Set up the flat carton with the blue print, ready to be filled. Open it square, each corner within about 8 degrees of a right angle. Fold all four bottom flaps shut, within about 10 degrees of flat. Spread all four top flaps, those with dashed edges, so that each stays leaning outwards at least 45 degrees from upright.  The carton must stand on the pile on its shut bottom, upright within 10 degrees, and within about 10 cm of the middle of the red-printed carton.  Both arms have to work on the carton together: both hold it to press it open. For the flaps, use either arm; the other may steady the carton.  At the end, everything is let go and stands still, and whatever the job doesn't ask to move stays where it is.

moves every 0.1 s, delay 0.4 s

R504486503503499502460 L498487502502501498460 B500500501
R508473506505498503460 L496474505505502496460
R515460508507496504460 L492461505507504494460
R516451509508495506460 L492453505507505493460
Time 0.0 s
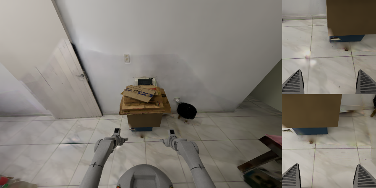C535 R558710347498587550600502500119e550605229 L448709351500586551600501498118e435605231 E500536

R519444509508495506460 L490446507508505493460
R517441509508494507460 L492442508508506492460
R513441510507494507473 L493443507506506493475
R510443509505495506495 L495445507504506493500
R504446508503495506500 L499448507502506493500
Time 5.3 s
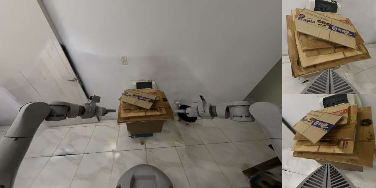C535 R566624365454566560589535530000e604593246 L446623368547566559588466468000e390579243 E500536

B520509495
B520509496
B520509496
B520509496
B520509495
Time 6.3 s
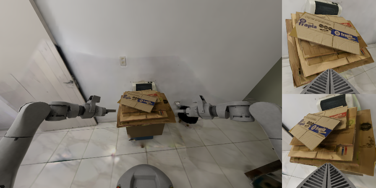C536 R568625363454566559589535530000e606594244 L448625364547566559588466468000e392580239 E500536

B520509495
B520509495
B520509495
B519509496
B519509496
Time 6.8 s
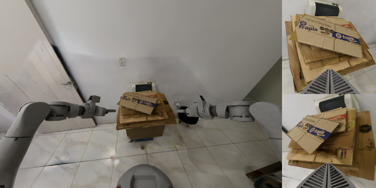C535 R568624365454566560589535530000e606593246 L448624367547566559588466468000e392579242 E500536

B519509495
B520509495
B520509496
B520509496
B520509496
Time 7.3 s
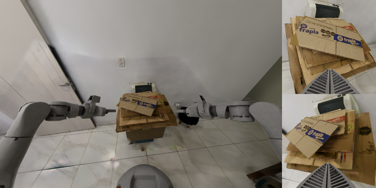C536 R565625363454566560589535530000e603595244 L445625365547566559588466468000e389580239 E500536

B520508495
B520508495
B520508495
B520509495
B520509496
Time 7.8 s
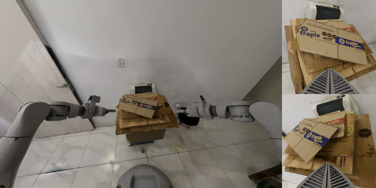C536 R566626363454566560589535530000e604595244 L446626365547566559588466468000e390581240 E500536

B520509496
B520509495
B520509495
B520509495
B520509496
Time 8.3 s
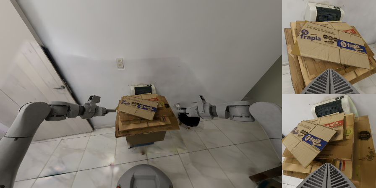C536 R565626363454566560589535530000e603595244 L445626365547566559588466468000e389581240 E500536

B519509496
B519509496
B519509495
B520509495
B520509495
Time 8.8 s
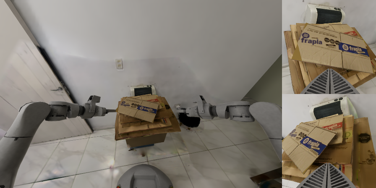C536 R566625364454566560589535530000e604594245 L446625366547566559588466468000e390580241 E500536

B520509495
B520509496
B520509496
B520509496
B520509495
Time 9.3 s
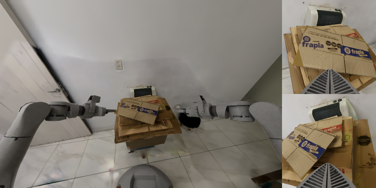C535 R570624363454566560589535529000e607593244 L450624366547566559588466467000e393579241 E500536

B520509495
B520509495
B520509496
B519508496
B519508495
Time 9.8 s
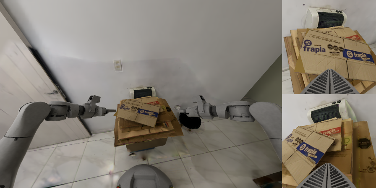C536 R566625366454566560589535529000e603594246 L446625369547566559588466467000e389580244 E500536

B519508495
B520509495
B520509496
B520509496
B520509496
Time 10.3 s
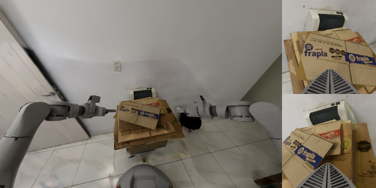C535 R567625364454566560589535530000e605594245 L447625366547566559588466468000e391580241 E500536

B520509495
B520509495
B520509495
B520509496
B519509496
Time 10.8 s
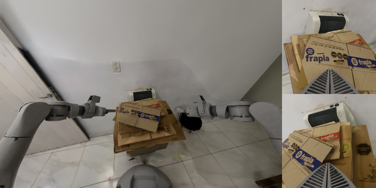C535 R563628365453566559589535531000e601597245 L443627366546566559589466469000e387583240 E500536

B519509496
B519509495
B520509495
B520509495
B520509495
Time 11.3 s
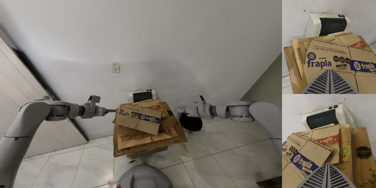C536 R569628363454566560589535530000e606597243 L449627365547566559588466468000e392583239 E500536

B520509496
B520509496
B515507497
B510505498
B506503499
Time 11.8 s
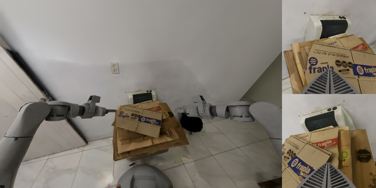C535 R566624366454566559589535530000e604593246 L446623367547566559588466468000e390578241 E500536

hold
hold
hold
hold
R493506493504503499500 L495509510504503499500
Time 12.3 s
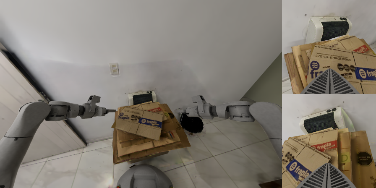C536 R564622368454566559589535531000e601592247 L444622369547566559589466469000e388576243 E500536

R485513487508507498500 L490518519508506498500
R475524477510510499500 L483530524510508499500e483472503
R469529472511512499500e466500408 L480535529512510499500e490483516
R467532470510512499500e465488409 L476537532512510499500
R471534470510511499500 L478534534513509498500
R477531477508509499500 L482527529511506499500
R484531482505507500500 L487523523508503499500
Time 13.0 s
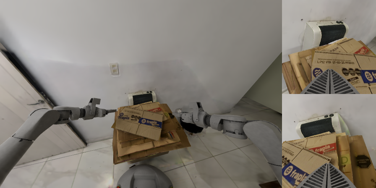C535 R563627359462560571592528526000e597597225 L445629369554558561584466458000e387571236 E500536

R491530492502503500500 L497522513504501499500
R494530497 L503522506
R494525501 L507520501
R495521504 L508519500
R497515503 L506513500
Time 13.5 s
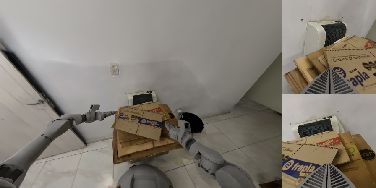C535 R548644348477547585597522514000e581591193 L437650382564546562576474441000e391574252 E500536

R498510502 L504509500
R498507501 L503507500
R499506500 L504506499
R499505500 L503504499
R498503500 L502503499
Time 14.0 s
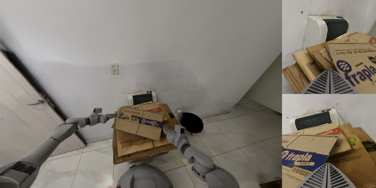C535 R546655349477547585597522514000e579593194 L439659383564545563576474441000e395578256 E500536

R498501500 L502502499
R498500500 L502502499
R498500499 L502501499
R498500499 L502501499
hold
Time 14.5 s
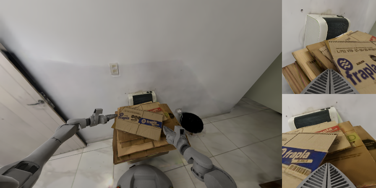C535 R547657349477547585597522513000e578593195 L439661383564545563576474441000e396579256 E500536

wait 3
R500499500 L504499498
R500498500 L509499496500499500500
R498498500 L511500494
R496500501 L513501493499498500500
R495501501 L511501494
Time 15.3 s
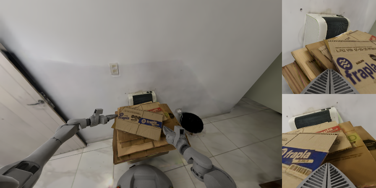C535 R546657349477547585597522514000e578593195 L440661383564545562576474440000e396579256 E500536

R494500502 L510502493
R491499501 L511502493
R490499501 L512502493
R489499500 L513502493
R489499499 L513502493
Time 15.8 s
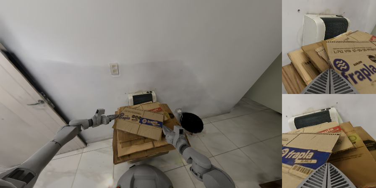C535 R546657349478547585597521513000e578593195 L443660382561545565578476443000e395580252 E500536

R489499499 L513502493499502498500
R488499498 L513502493499502498500
R488499498 L512502493499502498500
R488499498 L512502493499502498500
R487499498500498503500 L512502493499502498500
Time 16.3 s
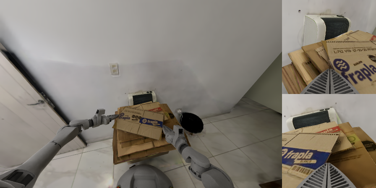C536 R543656356480547586597520512000e573593202 L440659388560545566579477443000e392579257 E500536

R487499498500498503500 L511502493499502498500 B501502495
R486499498499498502500 L511503493499502498500 B501502494
R486499497499498502500 L510503493498502498500 B501502493
R486498498500497503500 L510503493498502498500 B501501491
R486498498500497503500 L511503493498502498500 B501502490
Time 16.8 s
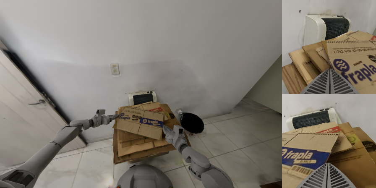C536 R544656357480547586597520511000e573593202 L441659388560545566579477443000e392579257 E500536

R486498497500497503500 L511503492499502498500 B501502489
R486498497500498503500 L511503492499502498500 B501502488
R486498497500498503500 L511503492498502498500 B501502488
R486498497500497502500 L511503493498502498500 B501502488
R486499497499497502500 L511502493498502498500 B501501488
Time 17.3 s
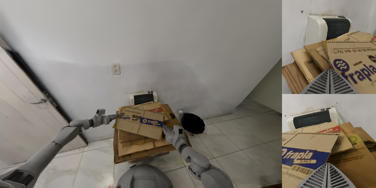C536 R544656357481547586597519511000e573593202 L441659389560545566579477443000e392580257 E500536

R486499497499497503500 L511502493 B501502488
R486499497499497503500 L511502493 B501502488
R486499497500497503500 L511502493 B501502490
R486499497500498503500 L511502493499502498500 B501501490
R487498497500498503500 L511502493499502498500 B501502491
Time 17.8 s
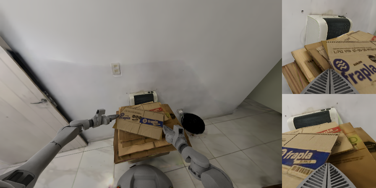C536 R544656357481547586598519511000e573593202 L441659388560545566579477443000e392580257 E500536

R487498497499498502500 L511502493499502498500 B501502490
R486499497499497502500 L511502493499502498500 B501501490
R486499497500497503500 L511502493499502498500 B501502489
R486499497500497503500 L511502493499502498500 B501502488
R486498497500498503500 L511503493498502498500 B501502487
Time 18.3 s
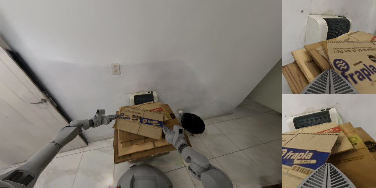C536 R544656357481547586597520511000e573593202 L441659388560545566579477443000e392579257 E500536

R486498497499498503500 L511503493498502498500 B501501484
R486498497499497502500 L511502493499502498500 B501501481
R486499497500497502500 L511502493 B501501478
R486498498500498503500 L511502493499502498500 B501501477
R486498498500498503500 L511502493499502498500 B501501476
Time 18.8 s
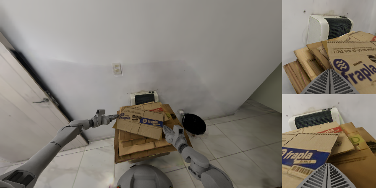C536 R543656357481547586597520511000e573593202 L440659388560545566579477444000e392580257 E500536

R486498497500497503500 L511502493498502498500 B501501475
R486498497500497503500 L511502493498502498500 B501501474
R486498497500497503500 L511502493 B501501473
R485498497499497503500 L510502493 B501501473
R485498497499497503500 L510502493 B501501473
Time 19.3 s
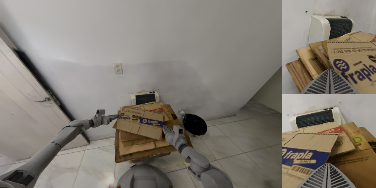C536 R544656357481547586598519511000e573593202 L441659388560545566579477443000e392580257 E500536

R485498497500497503500 L511502493 B501501473
R486498497500497503500 L511502493 B501501473
R486498497500498503500 L511502493 B501501473
R486498497499498503500 L511502493 B501501473
R486498497499497503500 L511502493 B501501473
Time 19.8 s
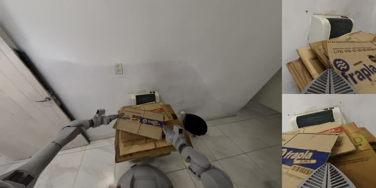C536 R544656357481547586598519511000e573593202 L441659388560545566579476443000e392580257 E500536

R486499497500497503500 L511502493 B501501473
R486499497500497503500 L511502493 B501501473
R486498497500498503500 L511502493 B501501473
R486498497499498503500 L511502493 B501501472
R486499497499497503500 L511502493 B501501471
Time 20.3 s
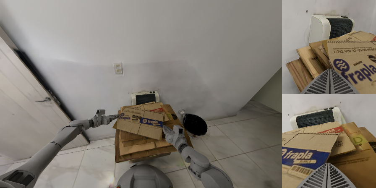C536 R544656357481547586598519511000e573593202 L441659388560545566579476443000e392580257 E500536

R486499497500497503500 L511501493 B501501470
R486498497500497503500 L511501493 B501501469
R485498497500497503500 L510502493 B501501469
R485498497500497503500 L510502493 B501501467
R485498497499497503500 L510502493 B501501466
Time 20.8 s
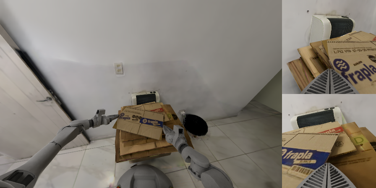C536 R544656357481547586598519511000e573593202 L441659388560545566579476444000e392580257 E500536

R485498497499497503500 L511502493 B501501464
R486498497500498503500 L511502493 B501501463
R486497498500498503500 L511502493 B501501461
R486497498500498503500 L511502493 B501501460
R486498497500497502500 L511502493 B501501458
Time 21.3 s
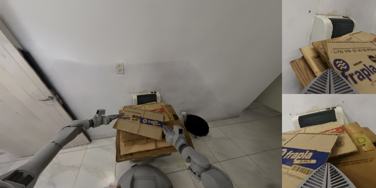C536 R544656357481547586597519511000e573593202 L440659388560545566579476444000e392580257 E500536

R486498497500497502500 L511502493 B501501457
R486498497500497503500 L511502494 B501501455
R486498498500498503500 L511502494 B501501454
R486497498500498503500 L511502493 B501501451
R486497497500498503500 L511501493 B501501449
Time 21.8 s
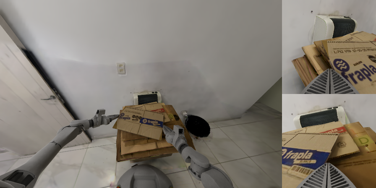C536 R544656357481547586597519511000e573593202 L440659388560545566579476444000e392580257 E500536

R486498497500497503500 L511501493 B501501450
R486498498499497502500 L511501493 B501501452
R486498497499498502500 L511501494 B501501452
R486497498500498503500 L511501493 B501501452
R486497498500498503500 L511501493 B501501452
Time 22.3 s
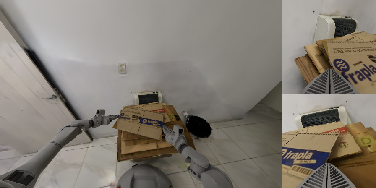C536 R544656357481547586597520511000e573593202 L441659388560545566579476444000e392580257 E500536

R486497498500497503500 L511501493 B501501451
R486498498500497503500 L511501493 B501501451
R486493497500497503500 L512497493 B501501451
R485488497500498503500 L512492493 B501501451
R485484498500498503500 L513488493499502498500 B501501451
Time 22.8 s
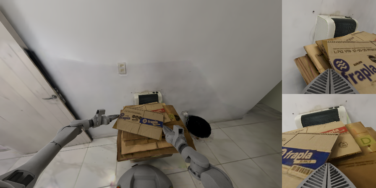C536 R544656357481548586598519511000e573593202 L441659388560545566579476444000e392579257 E500536

R485484498500498503500 L514487493500502498500 B501501452
R486488503500496503500 L514490495499502497500 B501501452
R487492509500495504500 L513493496499502497500 B501501453
R488492524500491504500 L511493502499500496500 B501501453
R490492535500489504500 L509492507499498496500 B501501454
R500500500500500500500 L500500500500500500500 B500500500
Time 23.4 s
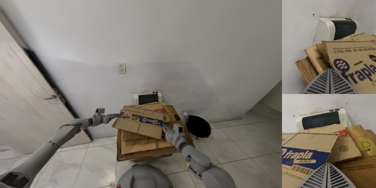C536 R543652357481548586598519511000e574593202 L440655388559546566580477444000e391578255 E500536

R500500500500500500500 L500500500500500500500 B500500500
R493508495497497503500 L497500501
R498501504
R498498502
R498498501
